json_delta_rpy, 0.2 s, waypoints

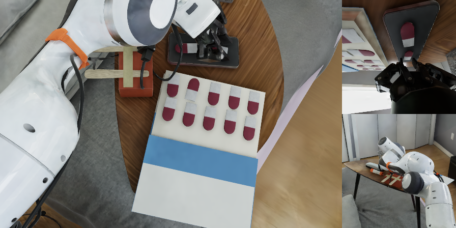R 640 -584 -7, -6 -59 -81, 100 -9 0, 37. Camera 299 -480 629, 27 0 -96, 10 -99 3

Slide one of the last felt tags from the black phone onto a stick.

{"arm": {"grip": 0.00}}
